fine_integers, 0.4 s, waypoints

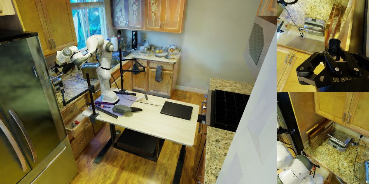R 227 424 503, 77 -21 -61, 5 96 -27, 32. Camera -1023 1468 1090, 32 -80 -50, -93 -38 0
22712,42398,50324,-893,22432,-3323,3243

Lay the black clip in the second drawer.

31756,38298,35614,-177,23864,-3823,0
